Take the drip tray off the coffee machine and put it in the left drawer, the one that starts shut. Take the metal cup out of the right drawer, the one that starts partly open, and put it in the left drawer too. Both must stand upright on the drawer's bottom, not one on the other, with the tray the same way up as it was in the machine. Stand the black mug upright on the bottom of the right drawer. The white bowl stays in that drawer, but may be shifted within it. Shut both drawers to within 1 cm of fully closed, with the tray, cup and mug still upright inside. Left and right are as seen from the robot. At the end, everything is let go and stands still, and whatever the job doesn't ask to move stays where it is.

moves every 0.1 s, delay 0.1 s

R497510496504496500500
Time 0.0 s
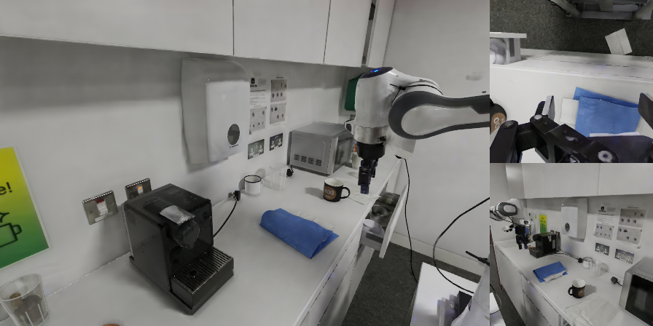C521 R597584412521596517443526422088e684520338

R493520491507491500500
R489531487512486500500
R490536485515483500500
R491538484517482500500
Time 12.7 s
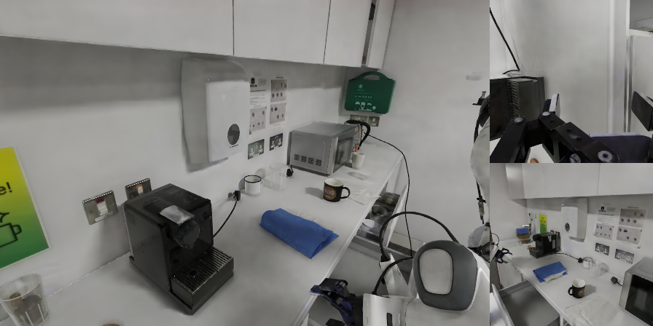C521 R540630349449557564544582462078e650518359

R456500512504494503500
R455504513505494503500
R454506514505495504500
R453508514506495505500
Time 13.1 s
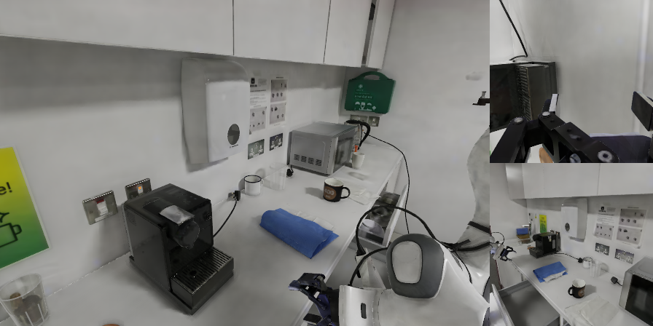C521 R528630352443555561542583464078e648520347

R452509515506495506500e480530419
R451510514506495506500e475535425
R451510514505495506500
R450509513505495507500
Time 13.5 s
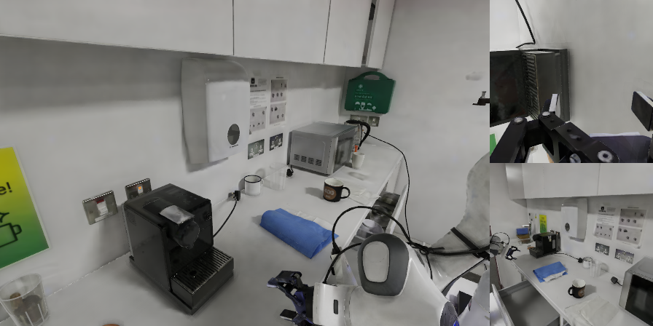C521 R515632356437551559539586468078e642526330

R449510512504495507500
R449510512503496506500
R450510512503496506500
R462507508502497504500
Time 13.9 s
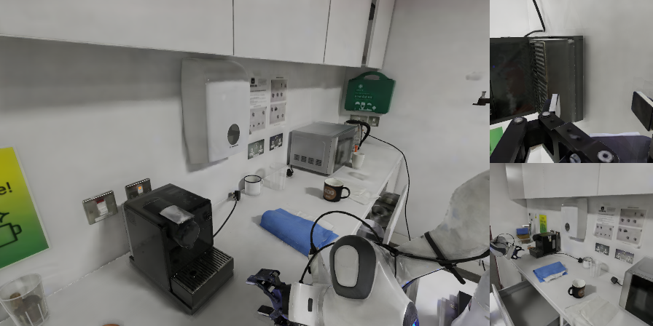C521 R502634361432545557535589472078e634535320

R466505508502497503500
R469503507501498503500
R470501507501498503500e479523491
R475500506e483519493
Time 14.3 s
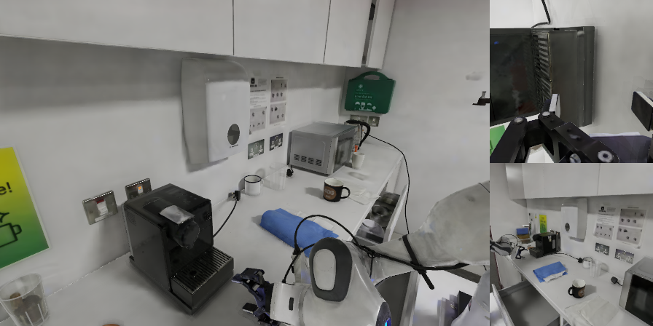C521 R494636364430543557534590473078e627542316

R478500505
R481499504
R483498503
R484498503
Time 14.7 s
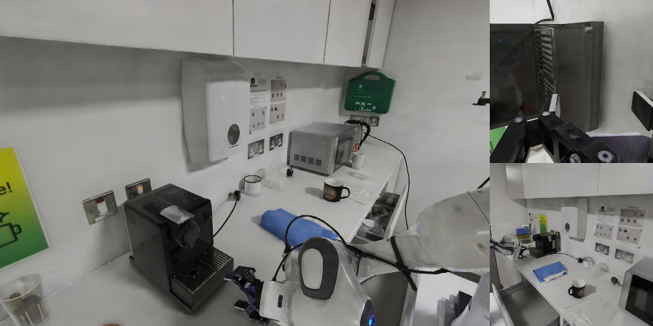C521 R489637366429542556533591475077e623546315

R485498503
R486498503
R486498503
R489497501
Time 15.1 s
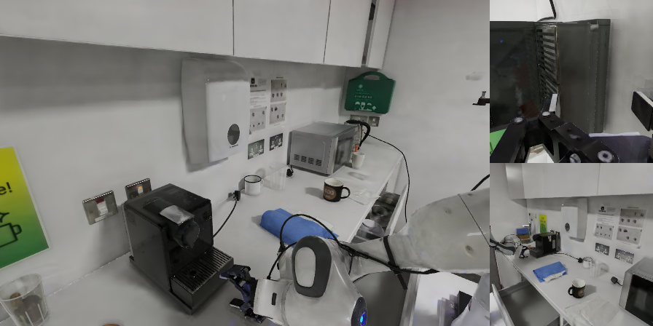C521 R487637368429542556533591475077e621548316

R491497499
R493497498
R494497497
R495497498
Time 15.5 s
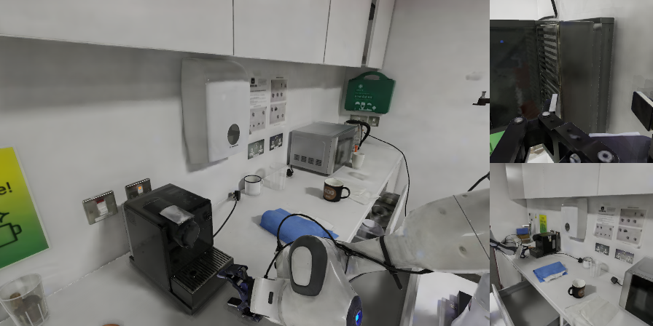C521 R485638368428541556533591475077e619549316

R495497498
R496497499
R498498499
hold
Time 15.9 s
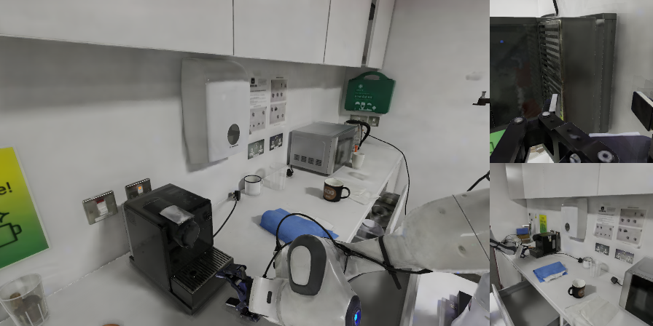C521 R484637368428541556532591474077e619549316

hold
hold
hold
hold
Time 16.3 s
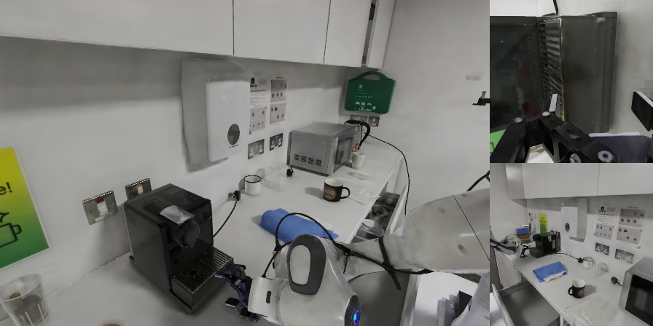C521 R484637368428541556532591474077e619549316

R498501502
R496503504
R495503505
R494504506
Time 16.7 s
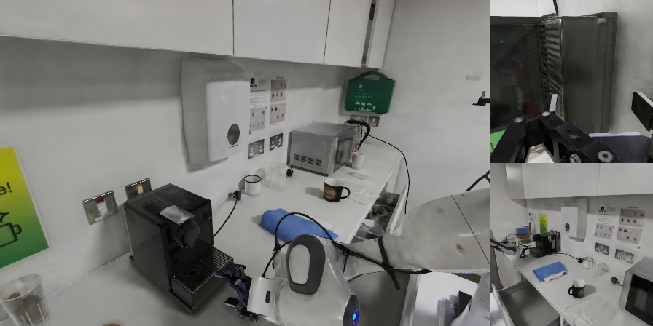C521 R484637369428542556533591474077e618549316

R493504506
R493504505
R492503505
R492503504
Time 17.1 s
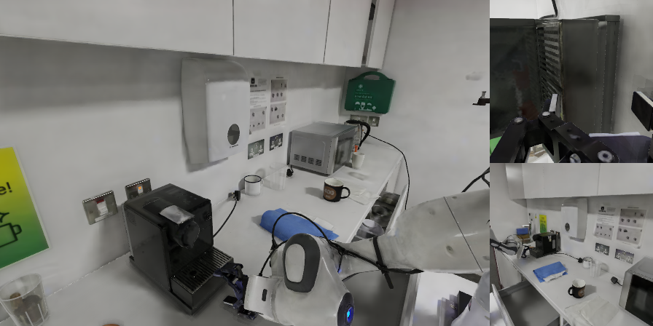C521 R482638371429542556533591474077e617551317

R492503504
R492502504
R491502504
R492501504
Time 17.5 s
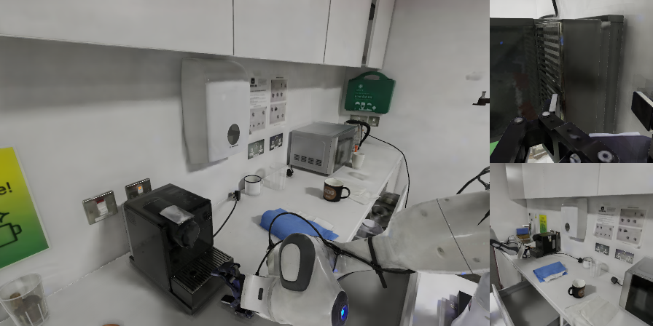C521 R480639372429542556533591475077e615552318

R491501504
R491501504
R491501503
R491500504
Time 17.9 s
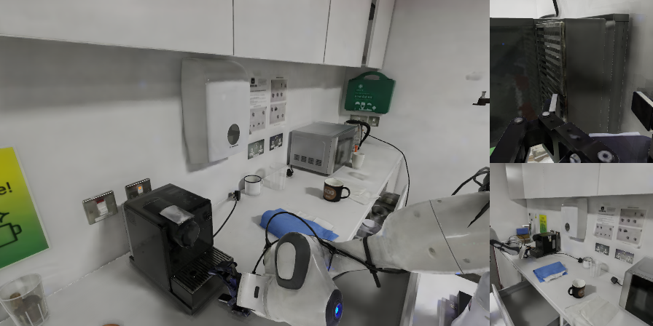C521 R478640374429542556533591474077e613554319

R491500504
R491500504
R491500504
R490500504
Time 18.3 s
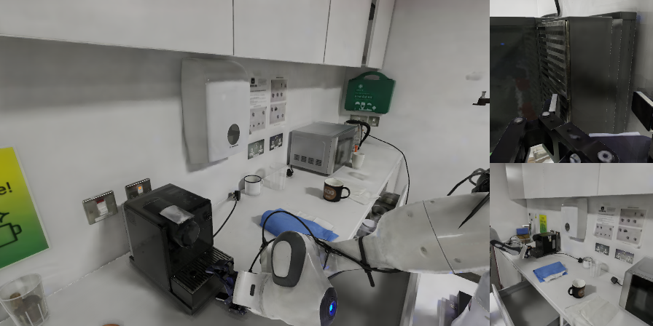C521 R476640375429542556533591474078e611555320

R492500503
R493501503
R493501503
R493501503
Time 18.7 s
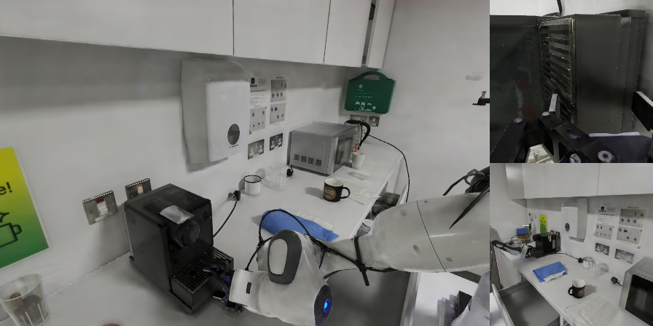C521 R474640376428542556533591474078e610556321

R492501504
R500500500
hold
hold
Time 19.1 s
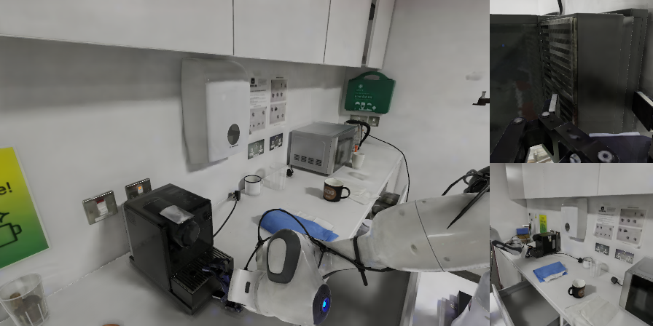C521 R474640376429542556533591474078e610556321

hold
R500495500
R499491501
R499487501
R498483501
R497480502
R497478503
R498477503500500501460
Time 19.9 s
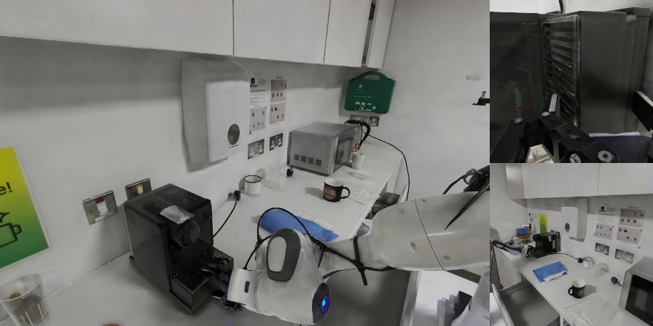C521 R474639376429543556534590474078e610555321

R498476504500501501460
R500472503500501502460
R500500500500500500500
R500500500500500500504
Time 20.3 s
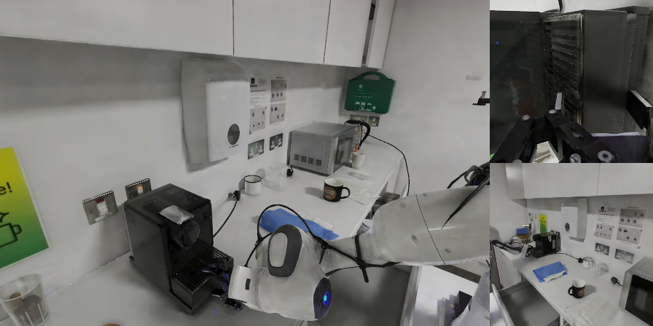C521 R475638375429545554535589473066e611554322

R500501501
R501501501501500500505
hold
hold
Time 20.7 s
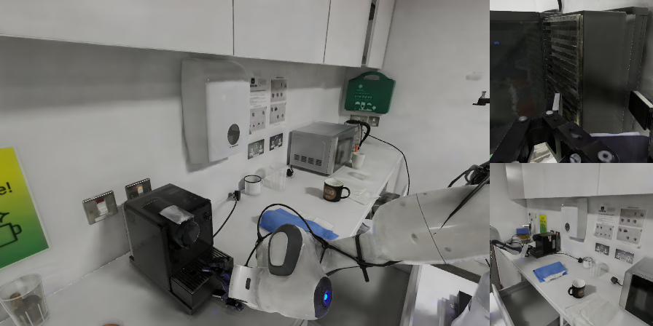C521 R475639375429545554536589473070e611554322

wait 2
R500496500501501501500
R500493500501501502500
R500491500501501502500
R501488501501502503500
R501487501502502503500
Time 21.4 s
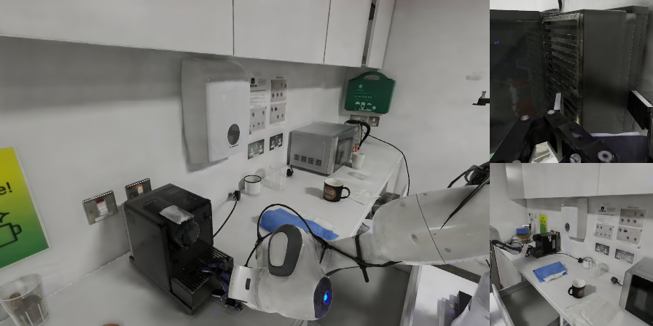C521 R475638375429545554536590473070e611554322

R501485502502502503500
R502486502502502503500
R503488501501502502500
R503489502501502502500
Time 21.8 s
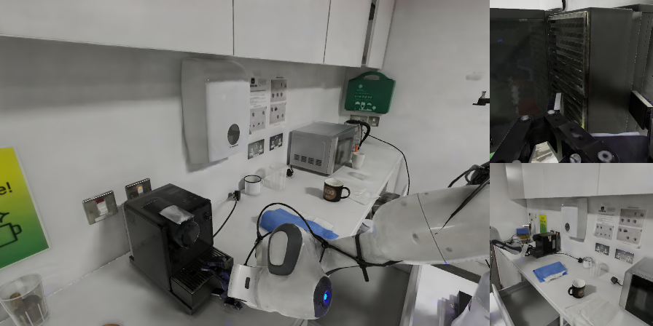C521 R474637375428544554535590474070e611554322

R503489502501502502500
R503489502501502502500
R503489502501502502500
R503489502501502502500
R503490502
R503490502
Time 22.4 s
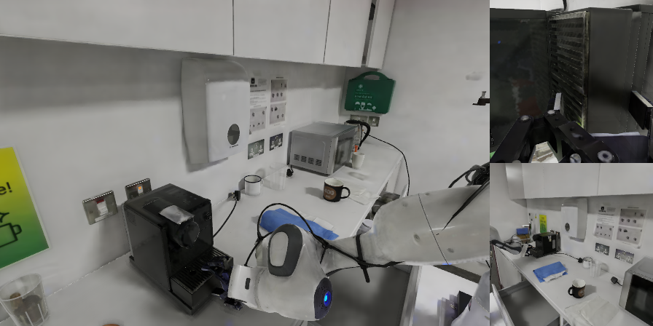C521 R474637375428543555534590474070e611554321

R502491502
R501492502
R499493502
R498494502
